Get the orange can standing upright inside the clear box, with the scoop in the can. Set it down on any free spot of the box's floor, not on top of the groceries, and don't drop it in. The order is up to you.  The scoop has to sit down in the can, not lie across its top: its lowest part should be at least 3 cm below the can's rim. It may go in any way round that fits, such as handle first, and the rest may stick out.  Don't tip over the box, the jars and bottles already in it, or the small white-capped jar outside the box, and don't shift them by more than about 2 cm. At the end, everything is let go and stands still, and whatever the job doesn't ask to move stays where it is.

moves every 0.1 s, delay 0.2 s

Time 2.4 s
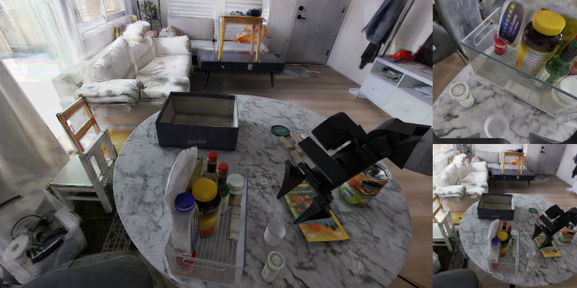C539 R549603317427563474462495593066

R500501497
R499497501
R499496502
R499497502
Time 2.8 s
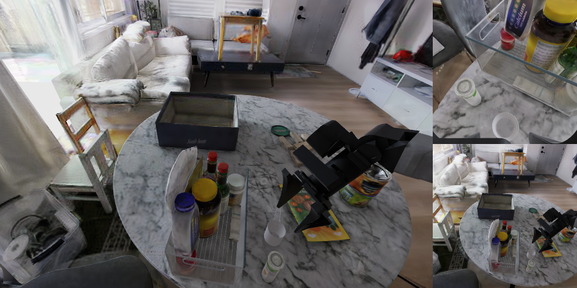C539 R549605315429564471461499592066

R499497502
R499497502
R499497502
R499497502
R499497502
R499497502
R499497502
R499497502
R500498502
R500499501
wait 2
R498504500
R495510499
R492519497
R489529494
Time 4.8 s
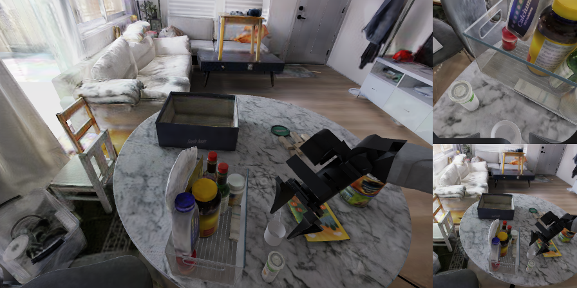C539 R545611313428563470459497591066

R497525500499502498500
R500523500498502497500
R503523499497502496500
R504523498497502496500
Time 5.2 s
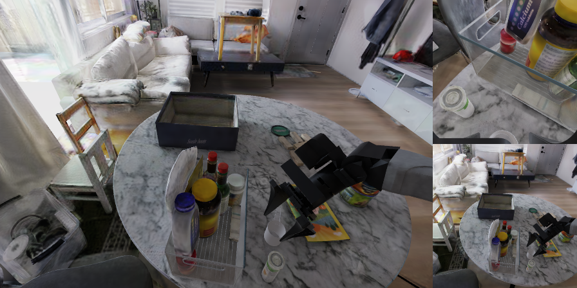C539 R542612313426561472459493591066

R505523498497502495490
R505523498496502495490
R505520498497502495500
R504516498497501496500
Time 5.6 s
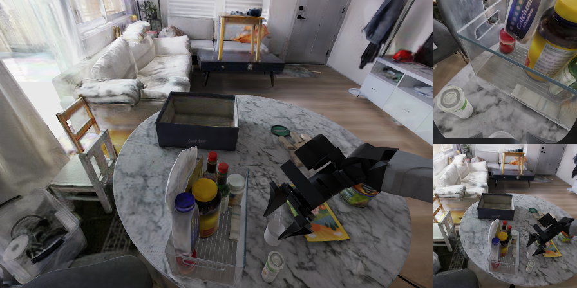C539 R542614313427562472460494591051

R503508499
hold
R500498500
R500497500501500501480
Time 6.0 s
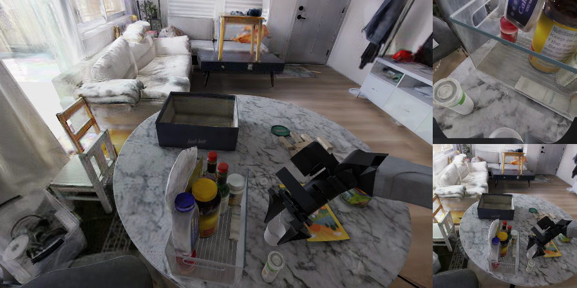C539 R543619313429564471461498592056

R500496500501500501480
R500497500501500501491
R500497500501500501494
R500497500501500500494
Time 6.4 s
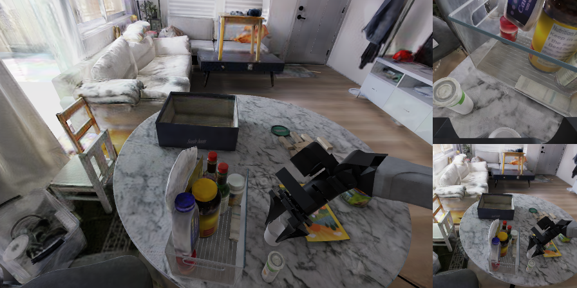C539 R543619313429564471461498592043

R500497500501500500494
R500497500501500500504
R500497500
R500497500
R500497500
R500497500
R500497500
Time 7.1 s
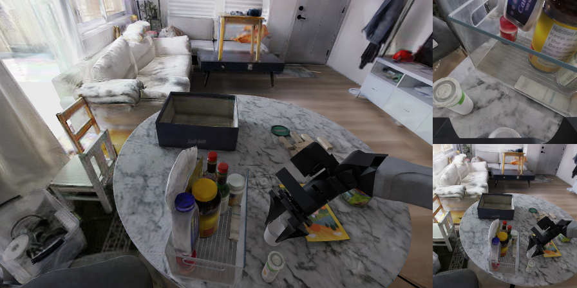C539 R543619313428564471461498592043

R500497500
R500497500
R500497500
R500497500
R501497500
R500497500
R501497500
R500497500
R500497500
R500498500
R500498500
R500498500
R500498500
R500498500
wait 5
R503496501499501501500
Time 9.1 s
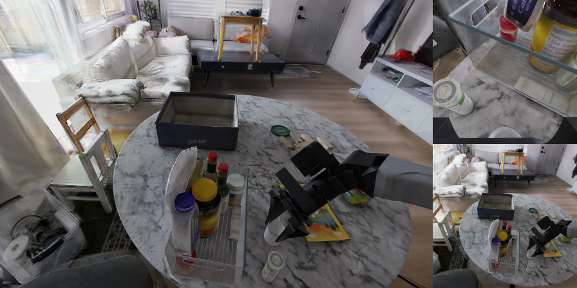C539 R543618313429564472461497592043

R506492502499503500500
R514484505499507500500
R519479507499511499500
R528472513500519499500
R534468522502525498500
R537466528503532498500
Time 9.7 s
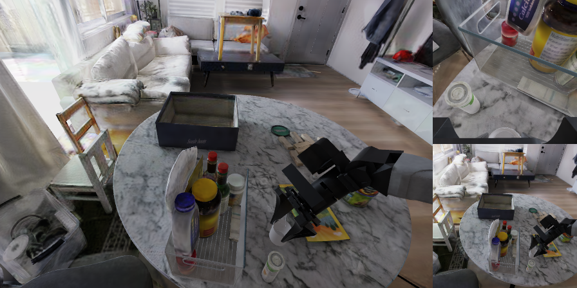C539 R547612311428564475467499594043

R536465533504536499500
R536468533503539498500
R535472532502540498500
R535475532502541498500
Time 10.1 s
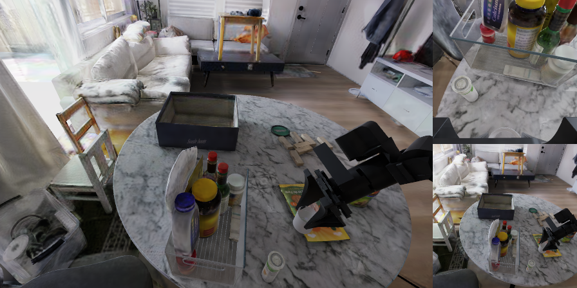C539 R560599315426567499497498600043

R536479530501541498500
R537481530500542497500
R538481530500542497500
R539482529500543497500
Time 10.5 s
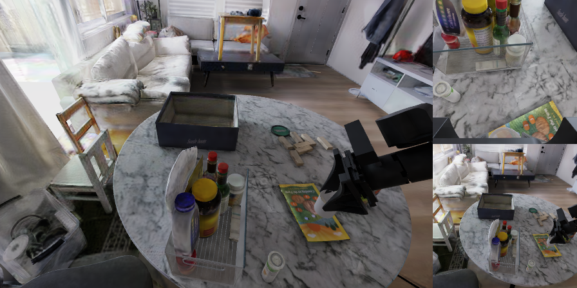C539 R570589320433569526533496594043

R541483527500543497500
R543483526500543497500
R545482524500543497500
R547481524500543496500
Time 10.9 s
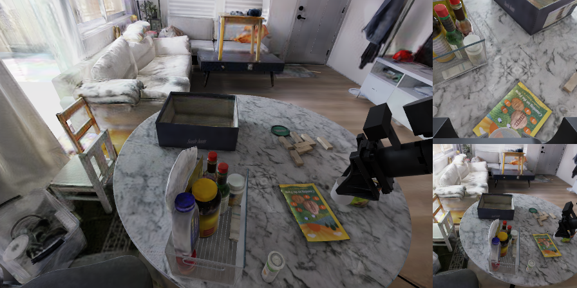C539 R580584326449571549565494576043

R548480523500543496500
R551482522499542496500
R553489522498542496500
R556500522496542495500
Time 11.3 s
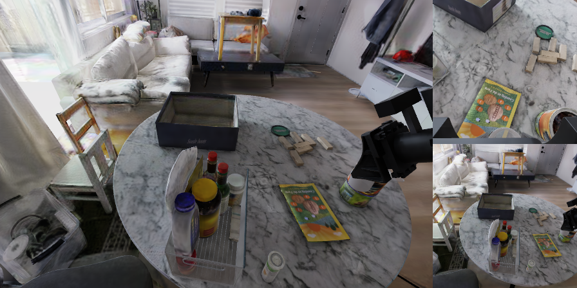C539 R591575332473570566589491545043

R558512522494542494500
R555524520493537493500
R552530518492532493500
R542530514493525494500
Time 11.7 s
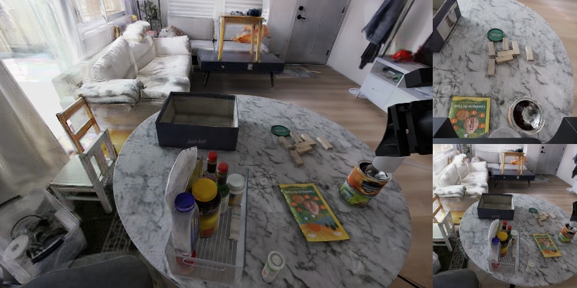C539 R607569338501569572599489509043

R533526514495519496500
R520521511496512497500
R511518509496508498500
R506517509496505498500
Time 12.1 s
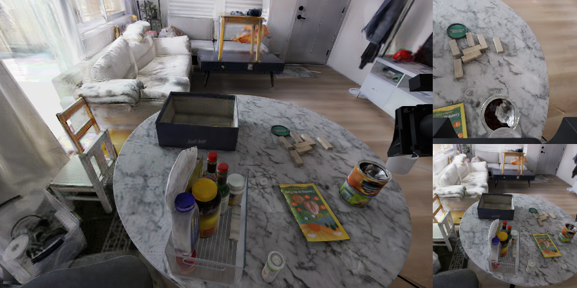C539 R617573340517571568598486490043

R504517509496504498500
R504517508496503498500
R504517508496503498500
R504516506497502498500
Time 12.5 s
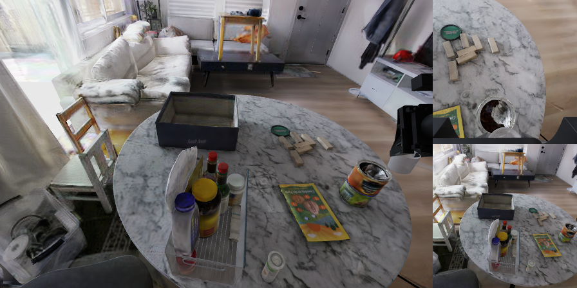C539 R618573341519571568598485487043

R503511504
R501504502
hold
hold
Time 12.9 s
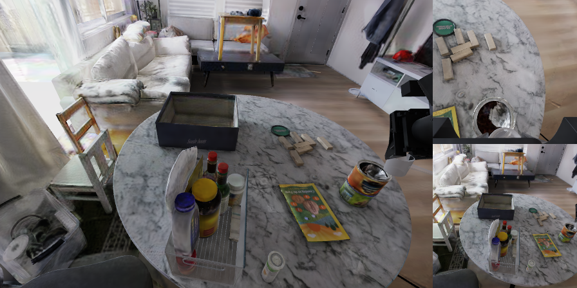C539 R619577342522573565598483486043

hold
R498503506
R496505511
R493509520
R492511527
R494517521
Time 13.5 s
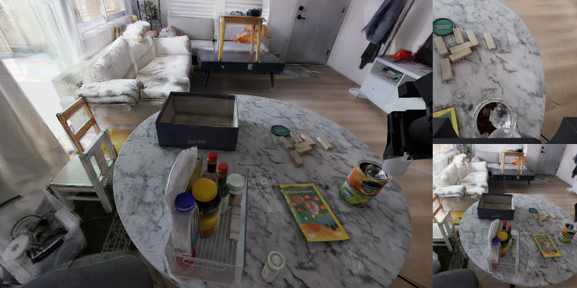C539 R618579344522573565598483486043

R497522513
R498522507
R498523506
R497517507504499502500
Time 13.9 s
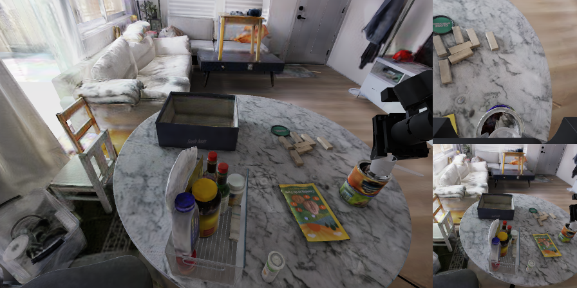C539 R617586348523574563597481486043

R497512508505499503500
R496501509506499503500
R496494509506499503500
R496491508506499503500
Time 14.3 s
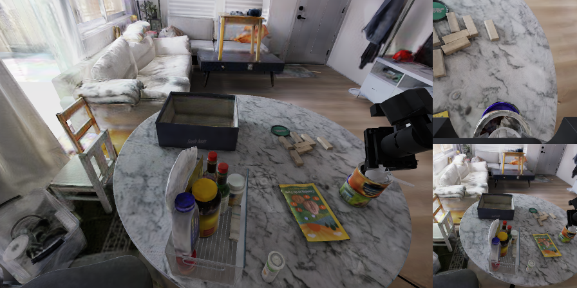C539 R617594348524575561597480486043

R497491506505499503500
R497492506505499503507
R497492505504499502500
R497493503504499502500
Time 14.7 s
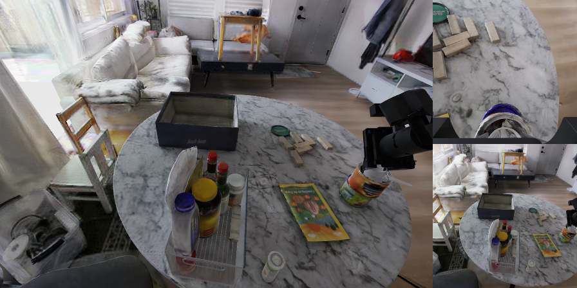C539 R617594349523574562597481486043

R498493501503499502500
R499494500
R499494499501499501514
R499494499501499501507
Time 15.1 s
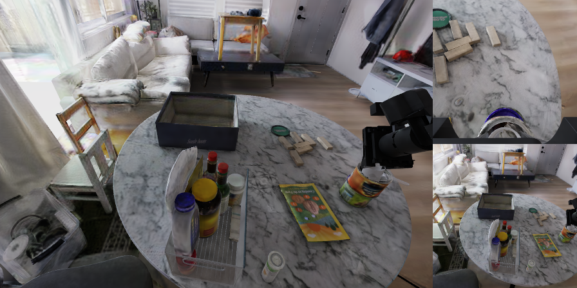C539 R617594350523573564597483485043

R499495499
R499497499500499501493
R499500499499499500505
R499502499
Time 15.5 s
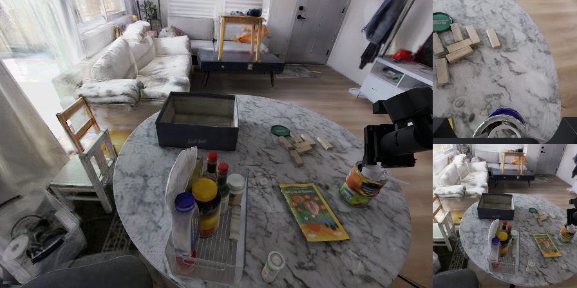C539 R617592350522572566598484485050

R499502499
R500502500
R500502500
R500502500
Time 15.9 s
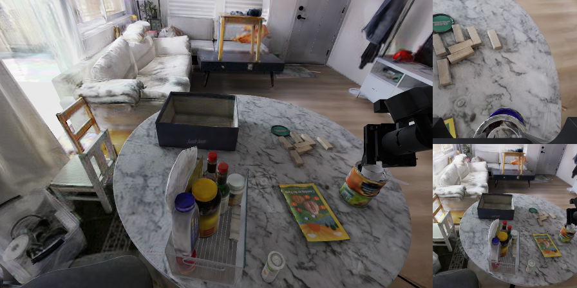C539 R616591350521572566598484486050

R500502500
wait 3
R500503499
R501504498
R501505498
R501505498
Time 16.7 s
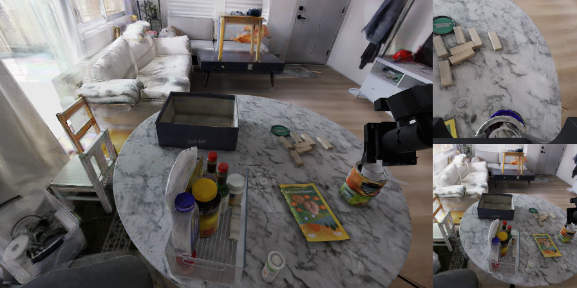C539 R616591350521572566598484486050

R500505499
R500504500
R500504500
R500504500
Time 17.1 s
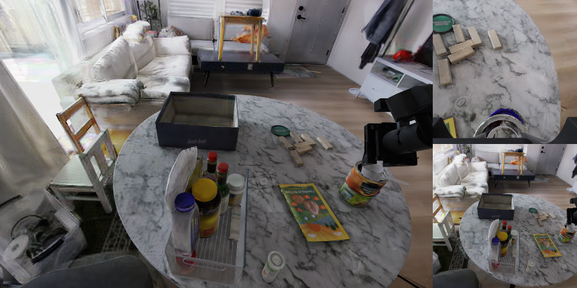C539 R616591350521572566598484486050

R500503500
hold
hold
hold
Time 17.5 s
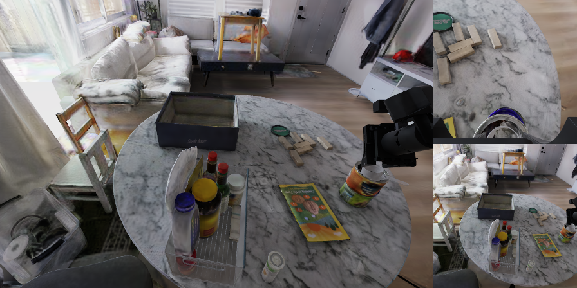C539 R616592350522573565598484486050

R500495500
R500490500
R500482500500498501500
R501475500501496501500
R502479499500490502500
R504485499499485502500
R506488498499481503500
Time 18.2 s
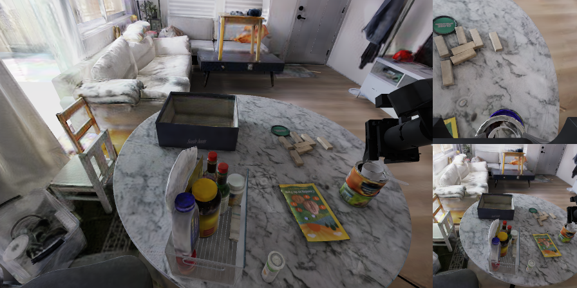C539 R616587351519573566598484489050

R505487498501478504500
R503485499503475505500
R499479503506474506500
R496476506508473507500
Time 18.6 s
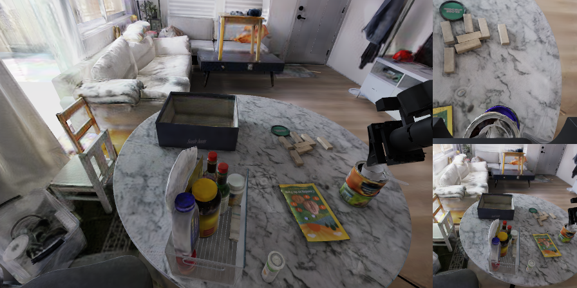C539 R620591349508579561599485507050

R495476507508473507500
R496478506508473507495
R497479505508473507495
R498480503507473506491
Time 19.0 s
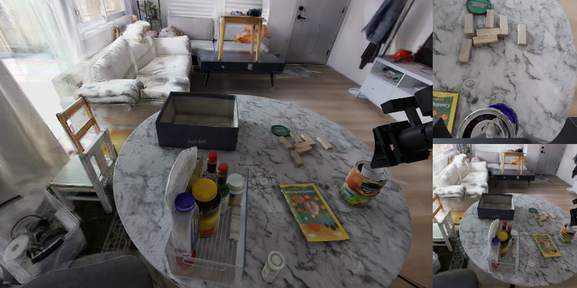C539 R621591350489580560595490530048

R497480503507473506500
R497481502507473506491
R496482502507473506500
R497484502506474506492
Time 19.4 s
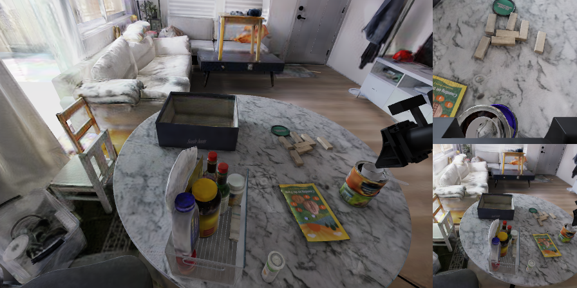C539 R623591351471578555586495551036

R498486501504474505500
R498492500502477504493
R497499497500480503500
R496503494499486502500
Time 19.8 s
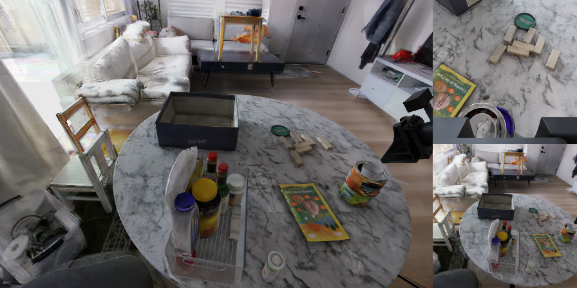C539 R624586353455574551572496569026

R496501494499491502500
R497497496500495501500
R498496499
R499496500
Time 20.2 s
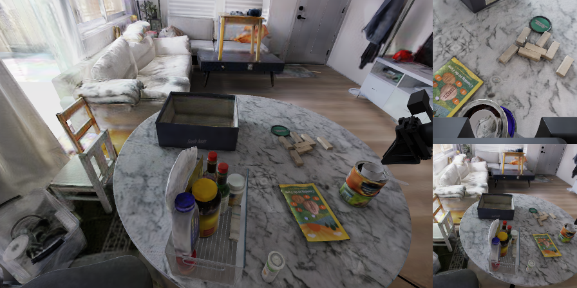C539 R623588351449574544564498577025

R499496500
R499497500
R500498500
R500498500
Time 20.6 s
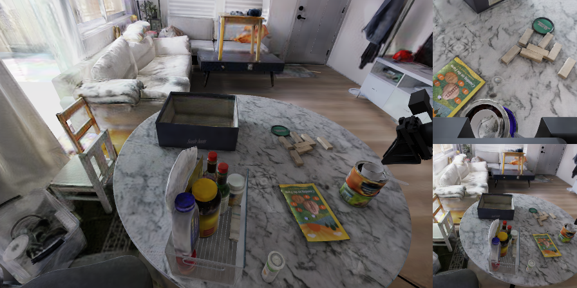C539 R623588351449574544563498577025

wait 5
R499500502500498500495
R498501504500495500495
R497504506500492500492
R496511506499489500500
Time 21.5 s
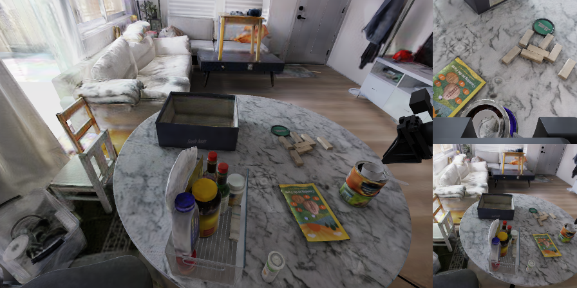C539 R623586352448573544562497578017

R495516504498489500492
R494518502497489500500
R494518501498492500500
R494517501498495500500
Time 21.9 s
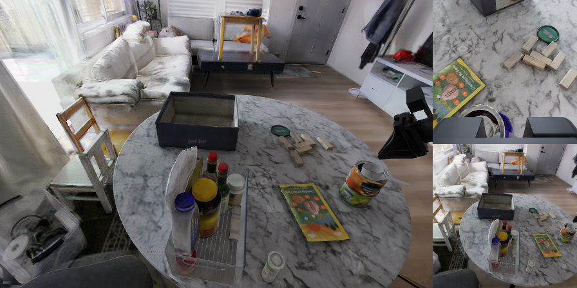C539 R622588355444573539554497584010

R495513499499497500500
R496511499
R496511499499499500513
R496511499498499500513
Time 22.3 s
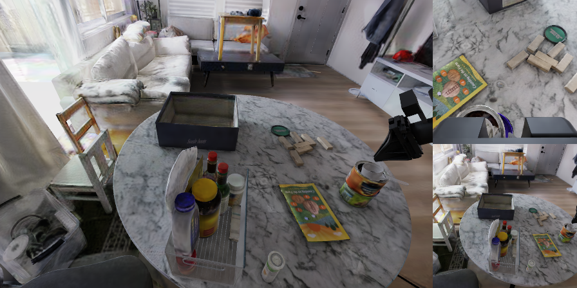C539 R621590355442573537551497586010

R496511499498499500508
R497511499
R497510499
R498509500
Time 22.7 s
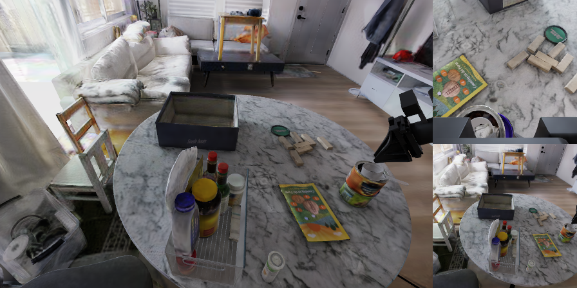C539 R621590355442573537551497586023

R498506501
R499503502
R499504502
R498506503
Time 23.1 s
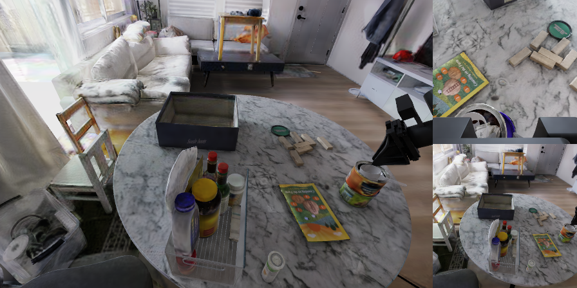C539 R621593354442574535551500586023

R498509503
R497508504
R497502506504500500500
R497497506504500500500
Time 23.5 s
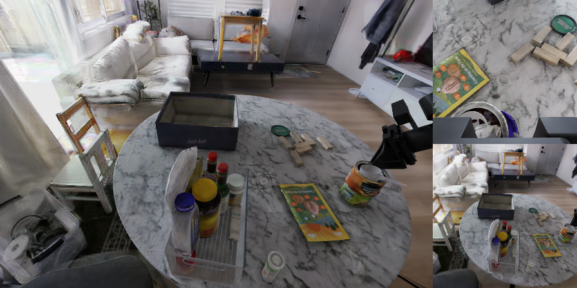C539 R621598354442575533551501586023

R497493505504500500500
R498492504503500500500
R498493503503500500494
R498493502503500500494
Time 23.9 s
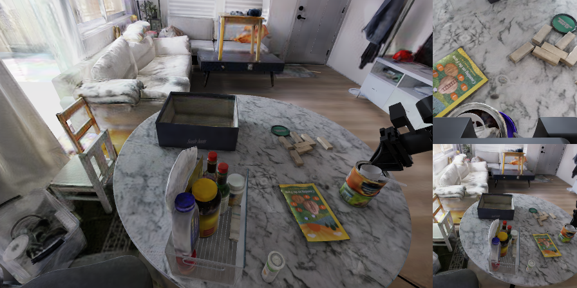C539 R621599355442574534551500586023

R498493502
R498493501
R499492500
R499493500
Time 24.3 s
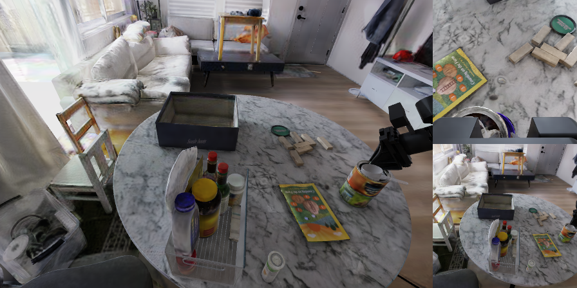C539 R621599355442574535551499586016

R500493500
R501493500501500500484
R501493499501500500484
R501493499501500499491
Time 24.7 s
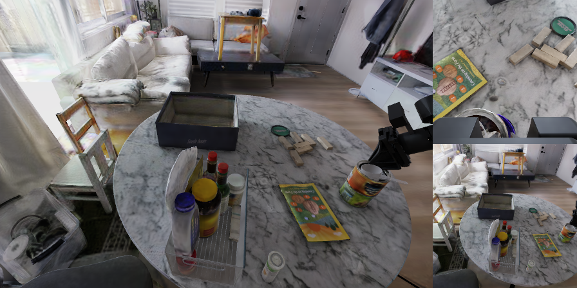C539 R620599356442573535551499586009

R501494499501500500492
R501494499501500500492
R501494499
R501495499
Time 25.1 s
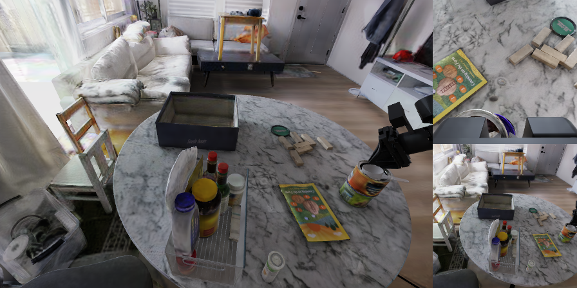C539 R620599356442573535551499586009

R501498499
hold
hold
hold
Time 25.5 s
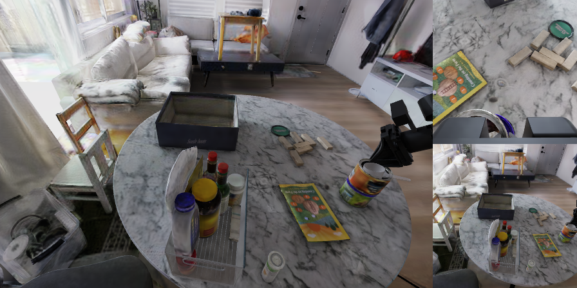C539 R620597356442573536551498586009

R497498498499500499492
R493494496
R483484491498500498492
R474475487498499498492
R461462481498499497492
R453455476498499497492
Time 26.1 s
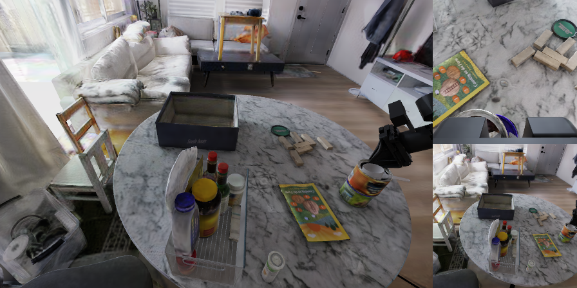C539 R617596354442574534549498587009

R447454470498500497492
R444456465498500498492
R444463463498500498492
R444468464498501498492
